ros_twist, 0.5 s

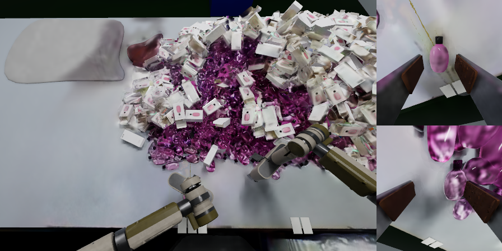R 612 -151 39, 0 1 -100, 68 -74 -1, 80. L 520 137 47, 0 0 -100, -47 -88 0, 52. Camera 471 139 773, 43 1 -90, 0 -100 -1

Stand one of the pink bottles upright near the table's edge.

right_twist: {linear: {x: 0.002, y: -0.003, z: -0.012}, angular: {x: -0.01, y: 0.00, z: 0.00}}
right_gripper: {position: 0.041}
left_twist: {linear: {x: -0.001, y: -0.001, z: -0.019}, angular: {x: 0.00, y: 0.00, z: -0.01}}
left_gripper: {position: 0.050}
